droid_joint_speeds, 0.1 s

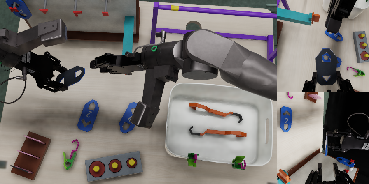R joints 69 29 -94 -89 -32 -24 18, 401 119 226, 8 81 -59, -2 59 81, 25. L joints -46 63 61 -92 -25 27 -67, 384 217 171, -5 -56 -83, -97 -18 18, 43. Camera 124 9 975, 28 2 -96, 7 -100 0

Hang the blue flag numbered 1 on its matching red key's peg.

[-0.07, 0.01, 0.01, 0.00, 0.05, 0.06, -0.04, 0.63, 0.00, -0.04, -0.03, 0.00, -0.06, 0.14, 0.01, 0.53]
